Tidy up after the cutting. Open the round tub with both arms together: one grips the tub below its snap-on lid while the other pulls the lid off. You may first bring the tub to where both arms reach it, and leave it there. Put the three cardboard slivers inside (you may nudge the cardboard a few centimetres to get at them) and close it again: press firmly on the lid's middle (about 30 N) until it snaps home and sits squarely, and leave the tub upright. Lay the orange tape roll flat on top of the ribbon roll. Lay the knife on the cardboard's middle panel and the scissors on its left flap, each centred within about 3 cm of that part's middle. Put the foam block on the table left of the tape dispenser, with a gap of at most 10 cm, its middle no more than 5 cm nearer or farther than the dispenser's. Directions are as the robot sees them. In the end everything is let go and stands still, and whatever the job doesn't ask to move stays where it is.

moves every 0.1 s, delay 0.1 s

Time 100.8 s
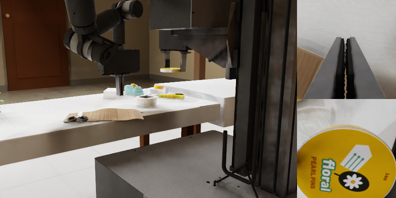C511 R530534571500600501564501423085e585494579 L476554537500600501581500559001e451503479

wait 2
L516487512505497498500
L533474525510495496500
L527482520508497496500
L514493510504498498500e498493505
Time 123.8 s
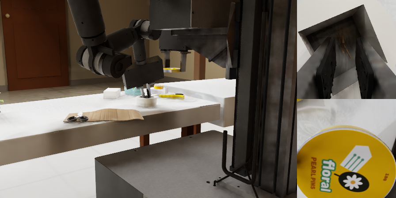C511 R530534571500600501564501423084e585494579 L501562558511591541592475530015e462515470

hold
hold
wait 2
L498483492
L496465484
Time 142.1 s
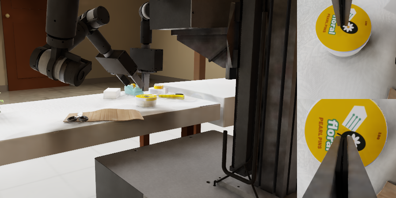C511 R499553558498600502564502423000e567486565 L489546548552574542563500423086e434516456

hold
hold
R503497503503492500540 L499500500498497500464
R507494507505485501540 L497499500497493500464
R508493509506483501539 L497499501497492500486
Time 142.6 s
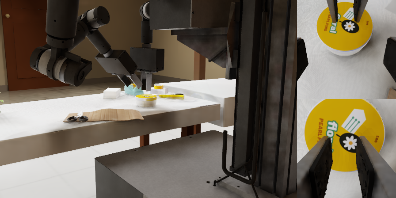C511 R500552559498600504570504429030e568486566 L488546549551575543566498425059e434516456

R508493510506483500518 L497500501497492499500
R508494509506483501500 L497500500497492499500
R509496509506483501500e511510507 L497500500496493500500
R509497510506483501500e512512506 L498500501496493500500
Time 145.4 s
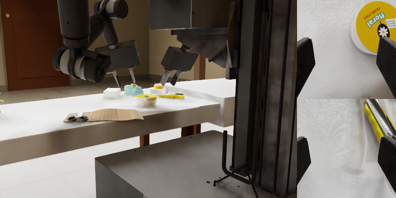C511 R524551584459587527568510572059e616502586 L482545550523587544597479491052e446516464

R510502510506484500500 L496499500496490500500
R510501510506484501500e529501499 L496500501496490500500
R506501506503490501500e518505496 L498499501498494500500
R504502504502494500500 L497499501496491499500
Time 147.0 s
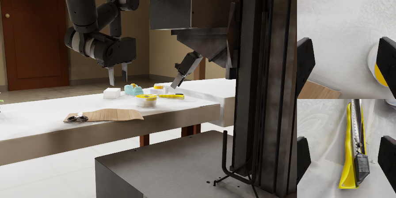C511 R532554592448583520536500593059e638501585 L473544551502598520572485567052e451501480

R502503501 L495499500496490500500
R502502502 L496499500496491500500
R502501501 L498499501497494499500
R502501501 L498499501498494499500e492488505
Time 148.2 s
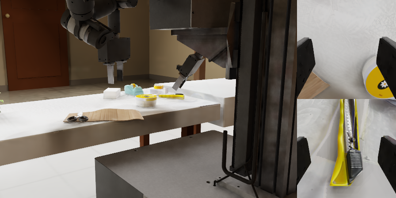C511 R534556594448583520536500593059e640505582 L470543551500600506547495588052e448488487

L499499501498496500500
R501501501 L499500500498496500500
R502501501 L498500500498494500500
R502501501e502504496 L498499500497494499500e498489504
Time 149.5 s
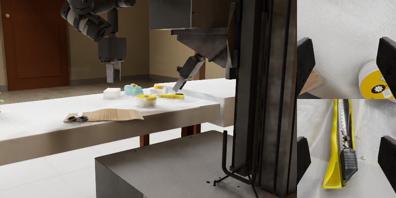C511 R535559596449583520537500593059e640506581 L469542552500600500535500594052e447482490

R497506501500501500500
R498504501
R498503501
R497504501
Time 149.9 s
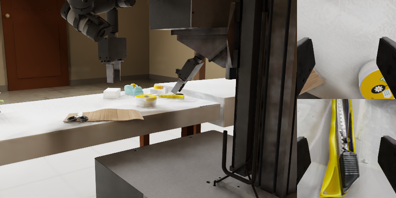C511 R533561596449583521538500593059e639507580 L469542552500600500535500594052e447482490

R497504501
R498503501
R498503501
R498503500
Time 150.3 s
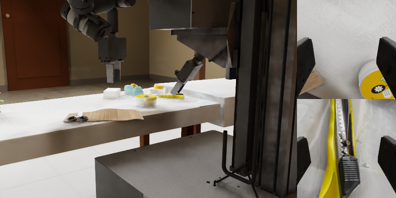C511 R532563597449583521538500593059e639508580 L469542552500600500535500594052e447482490

R499502500
R499502501
R498502501
R498502500
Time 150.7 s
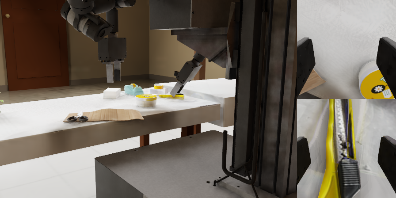C511 R532564597449583521538500593059e638508580 L469542552500600500535500594052e447482490

R499502500
R499502500
R499502501
R499502500
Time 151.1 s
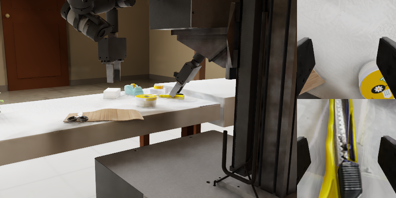C511 R531564597449583521538500593059e638508579 L469542552500600500535500594052e447482490

R499502500
R499502501
R498502501
R498502500
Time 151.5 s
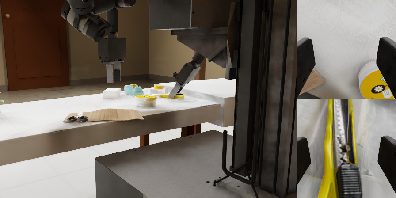C511 R531565597449583521538500593059e637508579 L469542552500600500535500594052e447482490

hold
hold
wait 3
R500500500500500500494
R500500500500500500494
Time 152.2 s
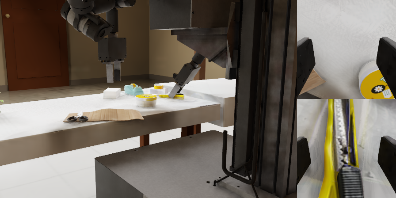C511 R531566597449583521538500593057e637508579 L469542552500600500535500594052e447482490

R500500500500500500488
R500500500500500500488
R500500500500500500488
R500500500500500500488
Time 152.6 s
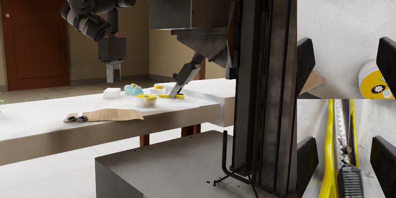C511 R530566597449583521538500593042e637508579 L469542552500600500535500594052e447482490

R500500500500500500488
R500500500500500500488
R500500500500500500488
R500500500500500500494
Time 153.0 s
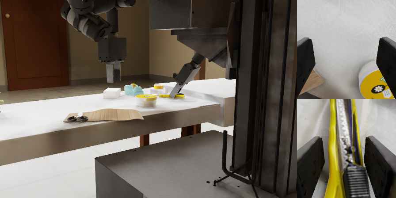C511 R530566597449583521538500593033e637508579 L469542552500600500535500594052e447482490

R500500500500500500494
R500500500500500500494
R500500500500500500504
hold
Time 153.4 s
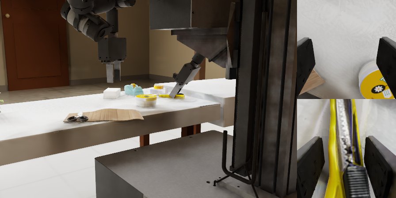C511 R530566597449583521538500593034e636508580 L469542552500600500535500594052e447482490

hold
R500477500
R500455499
R484458489
R468469477
R463471473
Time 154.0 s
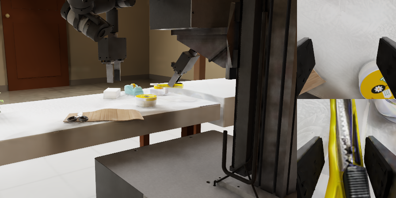C511 R526552594449584521538500592034e630505583 L469542552500600500535500594052e447482490

R461469471
R465473474e451497495
R468475477e456497492
R478485483
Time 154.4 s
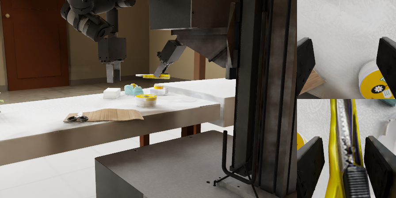C511 R511540582449583520537500593034e610504583 L469542552500600500535500594052e447482490

R486493487
R490496491
R490496491500499500500
R490497491
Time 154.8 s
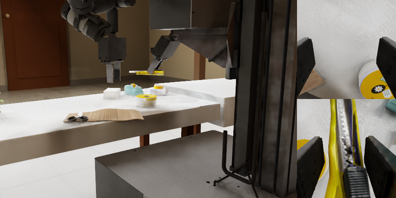C511 R505536577449583520537500593034e600503581 L469542552500600500535500594052e447482490

R492497493e491504492
R493500493e492506490
R492504490
R492505489
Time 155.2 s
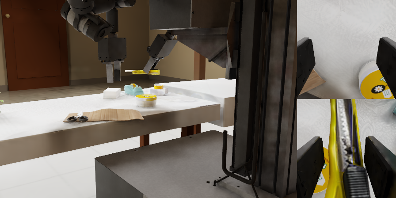C511 R501536574448583520537500593034e596503578 L469542552500600500535500594052e447482490

R492504490
R492504490
R492504490500499500500
R493505491
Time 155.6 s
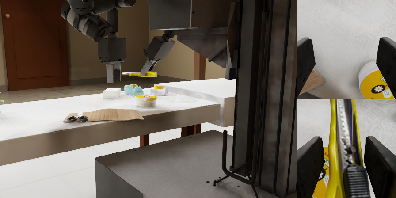C511 R498538570449583520536500593034e593504576 L469542552500600500535500594052e447482490

R493506491
R493507490
R493507490
R493507490
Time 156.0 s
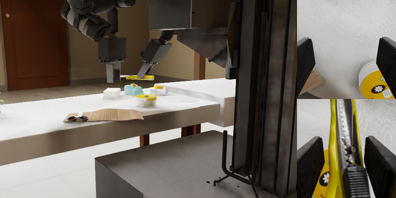C511 R495540566449583520536500593034e590505573 L469542552500600500535500594052e447482490

R493507490
R493507490
R493507490500499500500
R496504494
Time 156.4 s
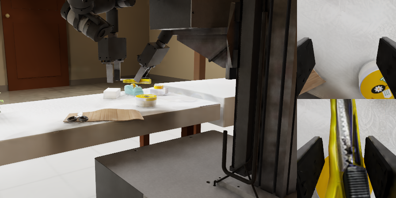C511 R492544562449584520536500593034e588505570 L469542552500600500535500594052e447482490

R495503494
R492504491
R492504490e493495500
R492504491e494494501
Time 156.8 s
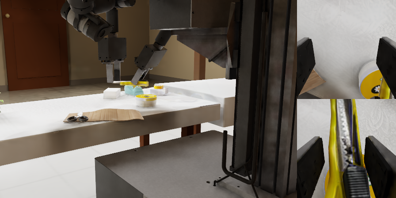C511 R489546558449584519535500594034e586505568 L469542552500600500535500594052e447482490

R493504492
R493503492
R494503493
R495502494
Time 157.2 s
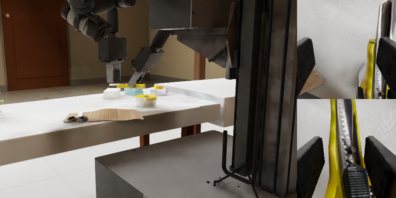C511 R486547555449584519535500594034e583504567 L469542552500600500535500594052e447482490

R495502494e496495502
R496502495e497494503
R496501496
R496500497
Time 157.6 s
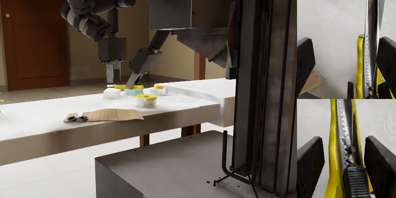C511 R484548553449584519535500594034e581502567 L469542552500600500535500594052e447482490

R496500497
R496500496
R497500496
R498500497
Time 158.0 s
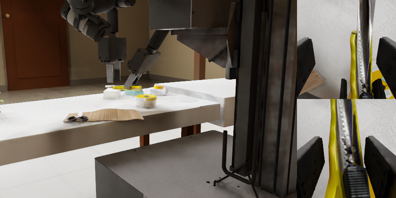C511 R483548551449584519535500594034e579502566 L469542552500600500535500594052e447482490

R498500498e499496503
R497500498e498495504
R497500499
R498501499
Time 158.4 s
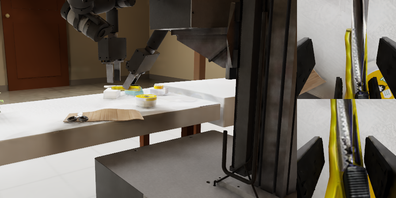C511 R481548550449584519535500594034e578501566 L469542552500600500535500594052e447482490

R499500498
R499500498
R498500498500499500500
R498500498
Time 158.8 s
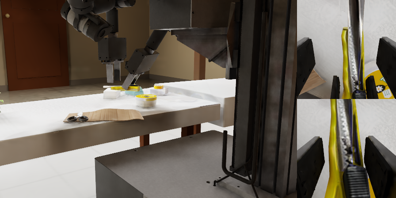C511 R481549549449584519535500594034e578500565 L469542552500600500535500594052e447482490

R498500499
R498500499
R498500498
R498500498
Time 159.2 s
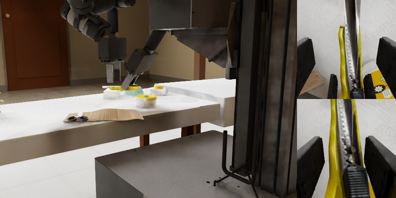C511 R480549549449584519535500594034e577500565 L469542552500600500535500594052e447482490

R499500499
R499500499
hold
hold
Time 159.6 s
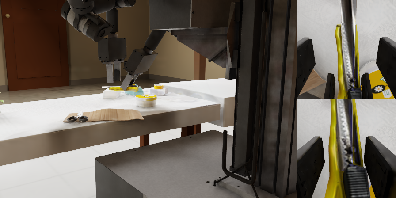C511 R480549548449584519534500594034e577500565 L469542552500600500535500594052e447482490

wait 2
L499503501
L499506501500499500500
L499506501
L499505501500499500500
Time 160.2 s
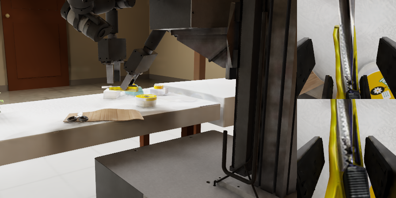C511 R479549548448584519534500594034e576500565 L469543552501600500534499594052e447482490

L499505501
L499504501500499500500
L500504500
L500504500
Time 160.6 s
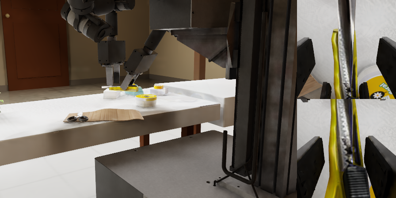C511 R479549548448584519534500594034e576500565 L468545553501600500533500594052e447482489

L500504500
L500503500
L500503500
L500503500
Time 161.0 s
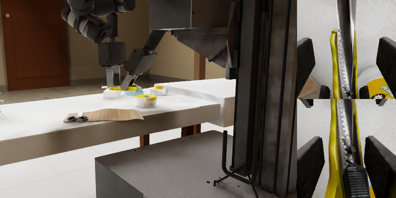C511 R479549548448584519534500594034e576500565 L468547553501600500533499594052e448483489

L500502500
L500502500
L500503500
L500503500
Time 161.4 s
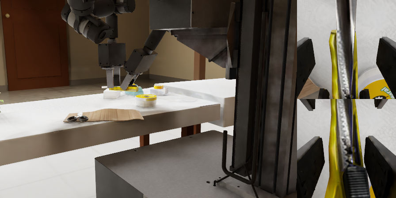C511 R479549548448584519534500594034e576500565 L468548553501600500533499594052e448483489

L500502500
L500502500
L499503500
L499503500
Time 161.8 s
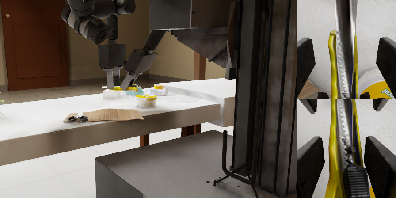C511 R479549548448584519534500594034e576500565 L468549553501600500532499595052e448484489

L500502500
L500502500
hold
hold
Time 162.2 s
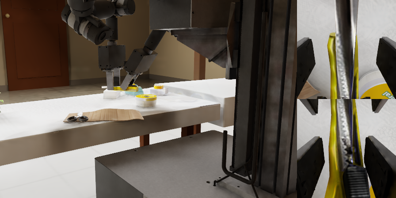C511 R479549548448584519534500594034e576500565 L468550553501600500532499595052e448484489

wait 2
L500500500500500501494
L500500500500500500494
L500500500500500500488
L500500500500500500488
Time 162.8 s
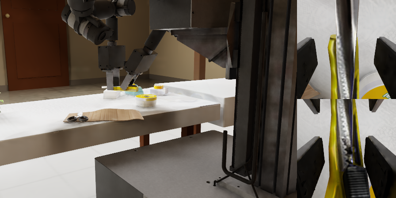C511 R479549548448584519534500594034e576500565 L468550553500600500532500595044e448484489

L500500500500500500488
L500500500500500500488
L500500500500500500488
L500500500500500500488
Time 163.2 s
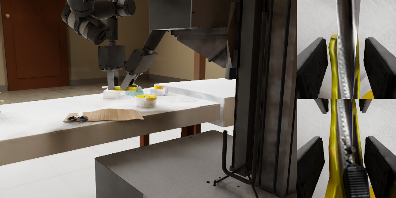C511 R479549548449584519535500594034e576500565 L468550553500600500532500595028e448484489

L500500500500500500488
L500500500500500500494
L500500500500500500494
L500500500500500500494
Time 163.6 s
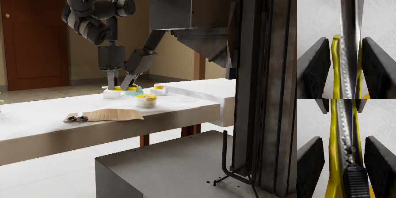C511 R479549549449584519535500594034e576500565 L468550552500600500532500595025e448484489

L500500500500500500504
hold
hold
R500500500500500500540
R500500500500500500540
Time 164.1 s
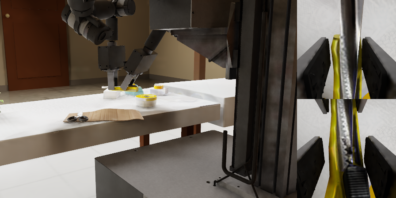C511 R479549548449584519535500594044e576500565 L468550553500600500532500595025e448484489

R500500500500500500532
R500500500500500500513
hold
hold
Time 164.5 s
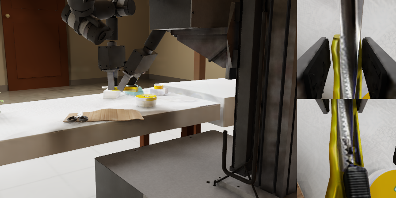C511 R479549548449584519535500594086e576500565 L468550553500600500532500595025e448484489

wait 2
R503495499
R505489498
R505487499
R504487499
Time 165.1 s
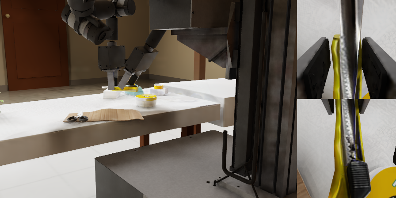C511 R480546547448583519534500594086e576499565 L468550553500600500532500595025e448484489

R504488498
R505488498
R505487498
R505487498
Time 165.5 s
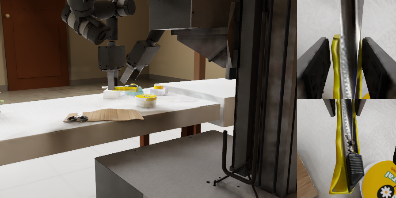C511 R483541547448583519534500594086e576498566 L468550553500600500532500595025e448484489

R504491499
R503493504500501501500 L500497496500501500500
R504493509500502501500 L499495492500503500500
R505493511500502500500 L498495490500503500500
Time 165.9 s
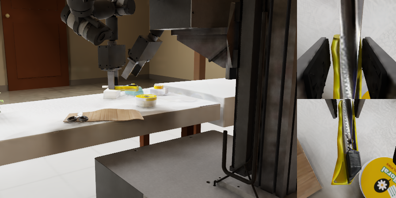C511 R484536547448583519535501594086e576497567 L468549552500600501534499594025e447485488

R505492511501502500500 L498494490500503500500
R505493510501502501500 L498495491500503500500
R505494510500503501500 L499497490500505500500
R505494511500504501500 L499498489500507501500
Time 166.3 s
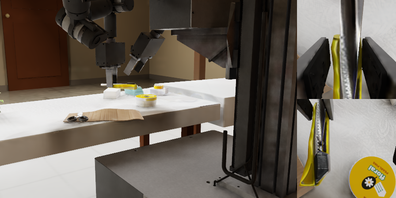C511 R486533551448583521538500593086e577496569 L467547548500600501539499592025e444487486

R505494512501505501500 L498499489500507501500
R505494511501504501500e502504498 L498499489500507500500
R504494511501504501500e502505498 L498501489500509500500
R505495511501505501500 L498503489501511500500
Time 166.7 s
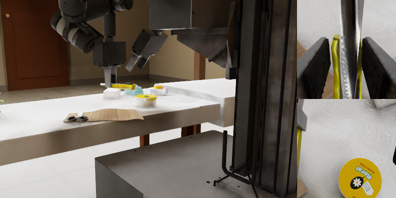C511 R488530557448581526544500590086e578497570 L467546543499600501549499587025e440490484

R505495511501505501500 L498504489501511500500
R504497508500503501500 L498503492500507500500e501510494
R504496508500503501500 L498503492500508501500e503511494
R505495511501505501500 L499504489500511501500
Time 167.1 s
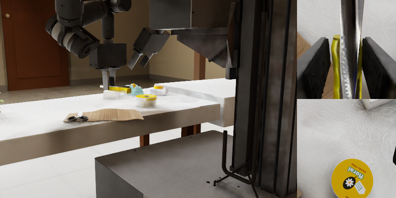C511 R490528561448580529549500587086e579497571 L466548539499600502561499579025e438494480

R505494512501505501500 L499504489500511500500
R503496508501503500500 L499503493500507500500
R504496508501504501500 L499503493500507500500e502510494
R505495510501505501500 L499503490500510500500e502513492
